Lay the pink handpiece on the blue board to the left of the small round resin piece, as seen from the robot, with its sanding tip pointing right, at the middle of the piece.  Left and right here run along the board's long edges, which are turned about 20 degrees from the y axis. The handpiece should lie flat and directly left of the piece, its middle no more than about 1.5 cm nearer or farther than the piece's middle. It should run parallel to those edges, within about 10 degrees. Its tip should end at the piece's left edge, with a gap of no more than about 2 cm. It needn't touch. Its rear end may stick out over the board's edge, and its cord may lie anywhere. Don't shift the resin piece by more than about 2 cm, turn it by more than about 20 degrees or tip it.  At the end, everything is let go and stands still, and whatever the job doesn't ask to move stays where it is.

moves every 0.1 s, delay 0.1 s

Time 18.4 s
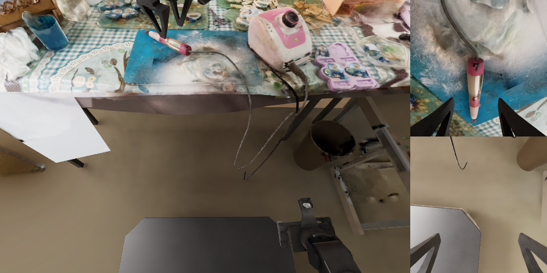C559 R573657264508588547598486511099e582585170 L479559353499600501444501417056e431495307

L500504501
L501503500
L501503500
L501503500
L500503500
hold
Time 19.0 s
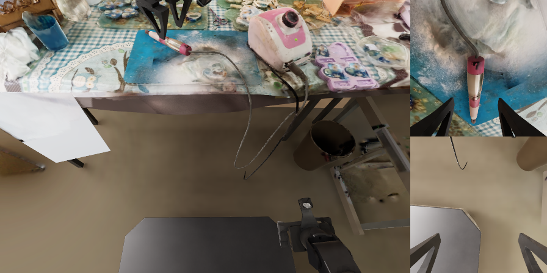C559 R573657264508588547598486511099e582585170 L479560353499600501444500417056e431497308

hold
hold
L500507501
L500513502500501500500
L501517501
L502512500499501499500
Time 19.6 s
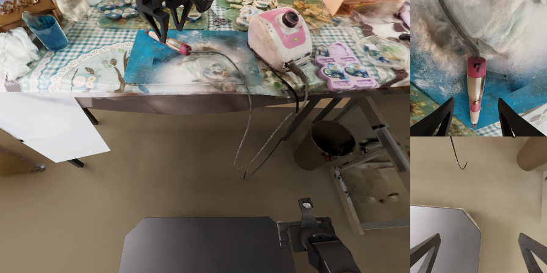C559 R573657264508588547598486511099e582585170 L479564354499600501444500417056e431500308

L502507501
L501505501
L501507500
L501508499
L501505499
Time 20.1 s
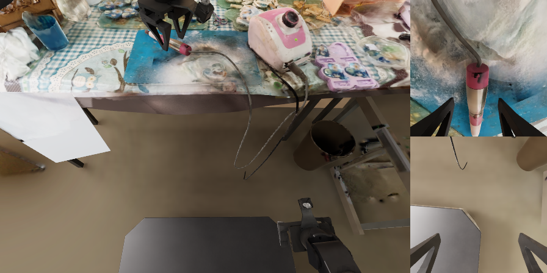C559 R573657264508588547598486511099e582585170 L479568354500600501443500418056e430505309

L500504500e500496500
L500503500e500495500
hold
hold
L500498500
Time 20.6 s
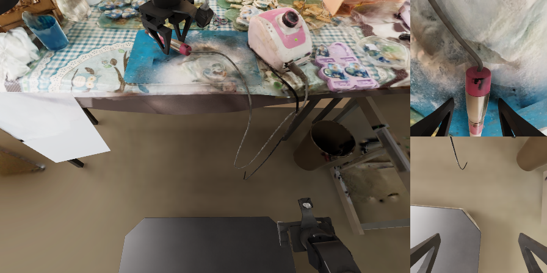C559 R573657264508588547598486511099e582585170 L479570355500600500444500417056e430505309

hold
L500499499500500500460
L499499500501500500460
L499498499500500500460
L499497498500501499476
L499498499500500500479
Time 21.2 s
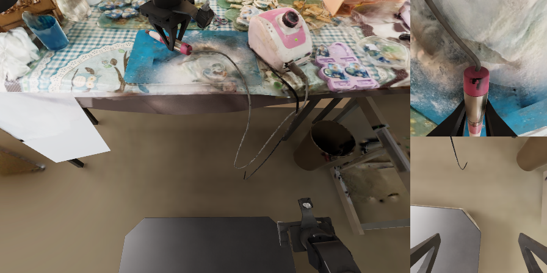C559 R573657264508588547598486511099e582585170 L479570355499600501444501417022e431505309

L500498499500500500479
L499498500500500500479
L498492500
L499486500
L500474501
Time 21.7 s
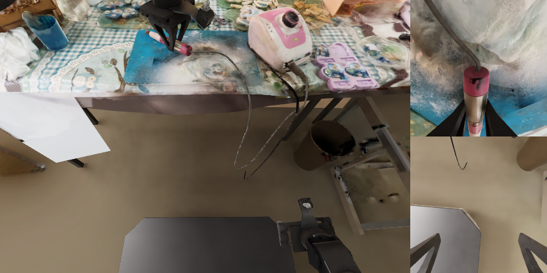C559 R573657264508588547598486511099e582585170 L479569354499600500444499417021e431502309

L500464503
L499462504
L500465503
L501479502
L502490503
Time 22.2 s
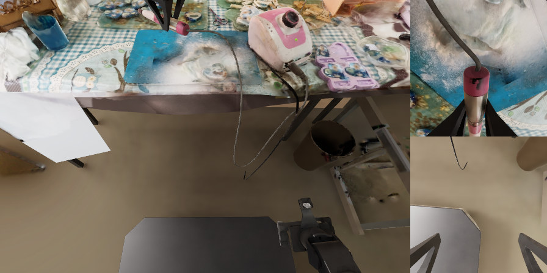C559 R573657264508588547598486511099e582585170 L478555354499600501443500418021e432492307

L503497502
L503498502
L503497502
L503497502
L502498501
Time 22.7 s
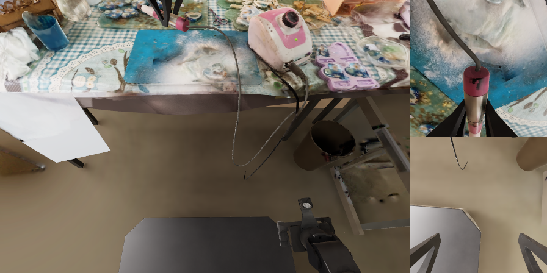C559 R573657264508588547598486511099e582585170 L479555354499600501443500418021e433490307

L501498501
L501498500
hold
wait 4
L500498499500503500490
L499499498500505500490
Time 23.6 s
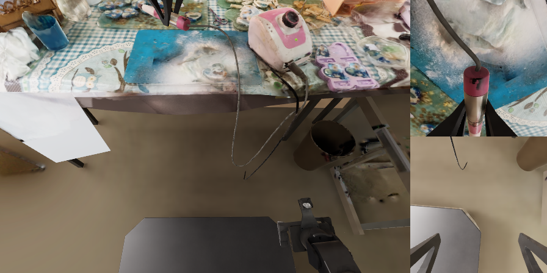C559 R573657264508588547598486511099e582585170 L479555354499600500442500419021e434488306

L499500499501510500490
L498498497500514500490
L502492491499520500490
L502498490500523501490
L506503483497523499490
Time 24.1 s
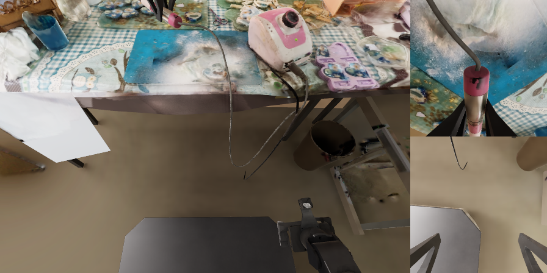C559 R573657264508588547598486511099e582585170 L480554354502600502421503438021e435481304

L497502488499523502490e506469488
L487499492500520504490e505469487
L484499495501519505490
L490503492499520502490
L488504493500520503490
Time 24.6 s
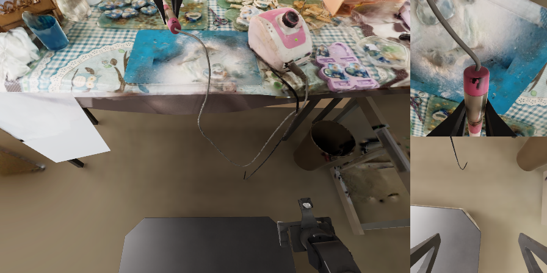C559 R573657264508588547598486511099e582585170 L480554351501600501403502474021e436473300

L487501495500519502490e481501496
L486501495500518501490e477505497
L491504492498518498490
L490507492498519501490
L489506493499519501490e480509499
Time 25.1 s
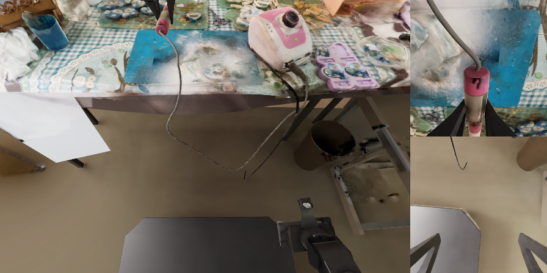C559 R573657264508588547598486511099e582585170 L477554349499600501401499512021e430472298

L488501496500518501490e475511498
L491503494498517498490
L492510493498519500490
L491508493499519500490
L488507495499517500490e480513499
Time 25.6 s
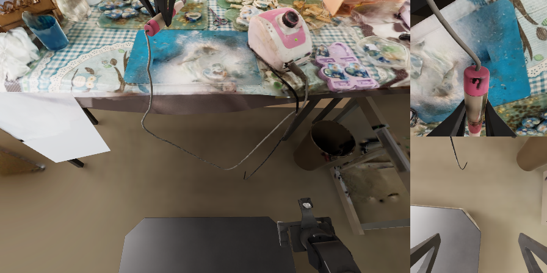C559 R573657264508588547598486511099e582585170 L476552348500600502412499548021e424474297

L487506496499517501490e479514499
L491507495498518499490
L492506495499519500490
L491505497499518500490
L490506498499517499490
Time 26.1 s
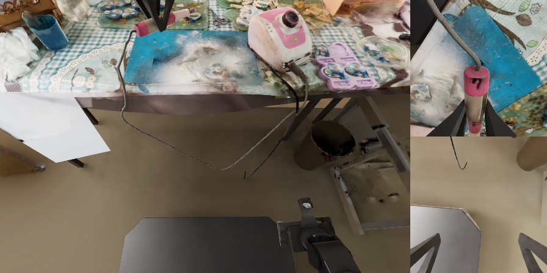C559 R573657264508588547598486511099e582585170 L475553344500600500437500577021e419477296

L490508498500517499490
L488511500500516500490
L488512500499516500490
L489516499499516500490
L488517500500516499490
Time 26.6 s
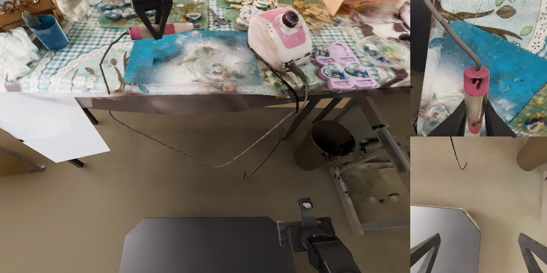C559 R573657264508588547598486511099e582585170 L473556342499600500466500594021e417479296

L488517498500516499490
L488517498500515500490
L491517491499512500490
L492516487499508499490
L492512488499504499490e485513498
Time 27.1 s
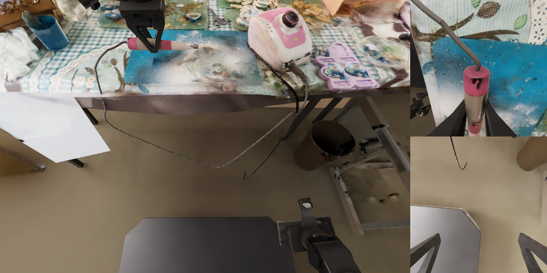C559 R573657264508588547598486511099e582585170 L471562339499600501493499600021e415483297

L495511486499502500490e486512497
L497511486
L497510485
L495509488
L495508490
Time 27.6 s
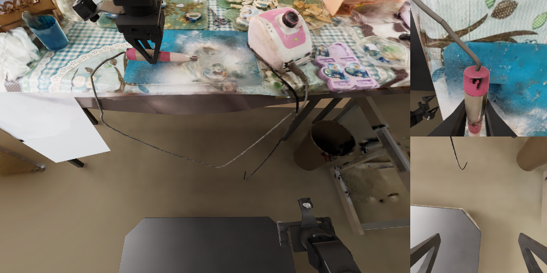C559 R573657264508588547598486511099e582585170 L471564334499600500495499600021e412485296

L495507493
L495507493
L494508493
L494508491
L494508493
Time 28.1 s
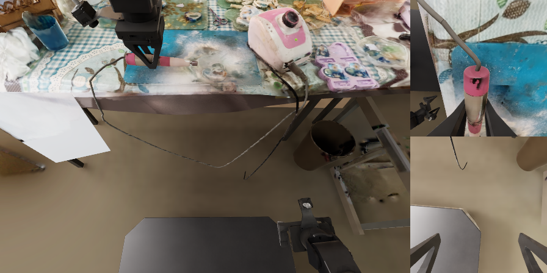C559 R573657264508588547598486511099e582585170 L471565331499600500495500600021e411485295

L495507496
L495506498
L494506498
L494506498
L494506498
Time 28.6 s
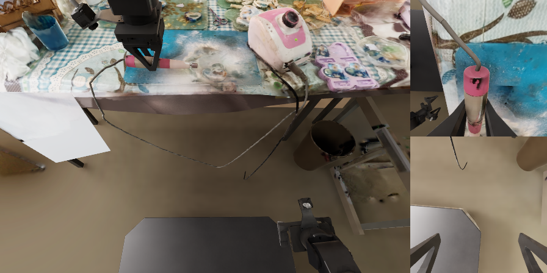C559 R573657264508588547598486511099e582585170 L471565330499600500495500600021e410485295

L496505498
L498503499
hold
hold
hold
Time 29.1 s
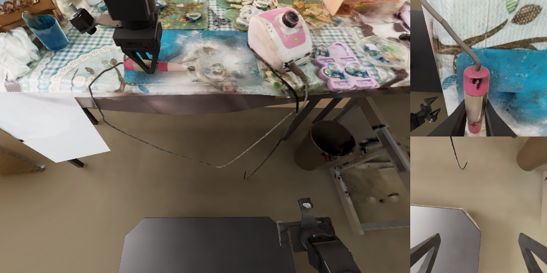C559 R573657264508588547598486511099e582585170 L470567330499600500495500600021e409486295

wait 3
L503502500
L504504500
L506506499
L507505499
L505506499
L505507499
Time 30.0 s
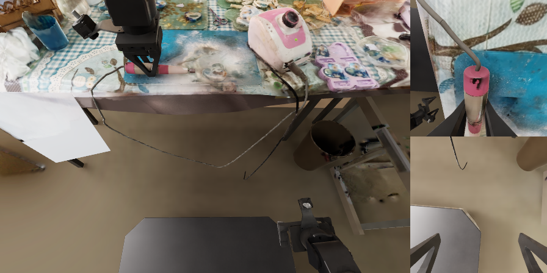C559 R573657264508588547598486511099e582585170 L470569330500600500493500600021e409488296

L505505498
L505503498e502505503
L504502498e502505503
L505503498
L503502498
